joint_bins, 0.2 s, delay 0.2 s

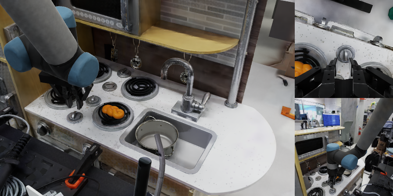R joints -182 -48 115 -158 -88 -200, 547 126 66, 2 3 -100, -31 95 3, 24. Camera 21 -460 701, 66 40 -63, 52 -85 0

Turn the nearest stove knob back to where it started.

128 130 128 127 128 127 73
